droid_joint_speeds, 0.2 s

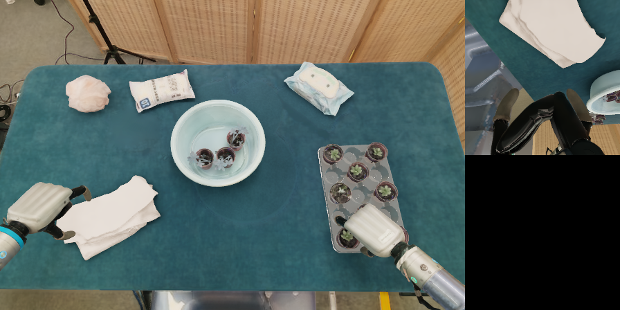R joints 42 -69 -31 -97 -81 77 -19, 287 -308 84, -16 22 -96, 81 58 0, 66, tips -22 86 128, -36 141 144, -29 81 87, -42 78 75, -55 82 61. L joints 2 -58 -56 -105 127 3 -29, 359 327 177, -18 -49 -85, 94 -33 0, 71, tips 33 79 128, 49 139 137, 46 76 89, 53 76 66, 69 76 56. Camera 209 -26 859, 37 0 -93, -6 -100 -2

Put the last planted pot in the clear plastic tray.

[0.21, 0.79, -0.23, -0.40, -0.39, 0.05, 0.38, 0.29, 0.000, 0.000, 0.000, 0.000, 0.000, 0.000, 0.000, 0.000, 0.000, 0.000, 0.000, 0.000, 0.000, 0.000, 0.000, 0.00, 0.00, 0.00, 0.00, 0.00, 0.00, 0.00, 0.22, 0.000, 0.000, 0.000, 0.000, 0.000, 0.000, 0.000, 0.000, 0.000, 0.000, 0.000, 0.000, 0.000, 0.000, 0.000]
